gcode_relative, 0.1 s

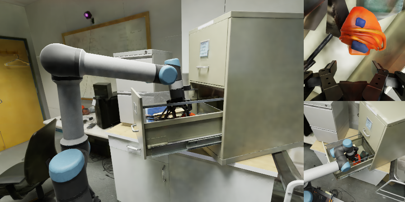R 483 -266 287, 2 -14 -99, -11 -98 14, 67. Camera -228 -553 563, 81 53 -23, 54 -84 -6

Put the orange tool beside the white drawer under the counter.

G91 G1 X1.1 Y-1.7 Z-3.2 A0.0 B0.1 C0.0 S67.0
